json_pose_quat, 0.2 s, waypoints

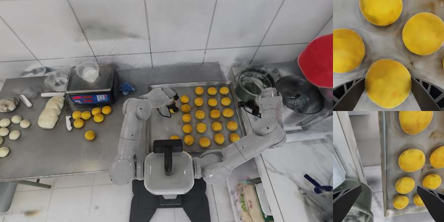R 451 -544 134, 34 14 -93, -1 99 15, 89. L 512 -48 22, 17 -22 -96, -79 -61 0, 75. Camera -164 -6 1200, 49 1 -87, -3 -100 -2
{"right": {"position": [0.451, -0.544, 0.134], "rotation": [0.171, 0.005, 0.982, 0.074], "gripper": 0.089}, "left": {"position": [0.512, -0.048, 0.022], "rotation": [0.063, 0.888, -0.438, 0.126], "gripper": 0.075}}

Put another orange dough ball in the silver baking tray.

{"right": {"rotation": [0.173, 0.002, 0.982, 0.078]}, "left": {"position": [0.511, -0.044, 0.060], "rotation": [0.062, 0.888, -0.437, 0.126], "gripper": 0.082}}
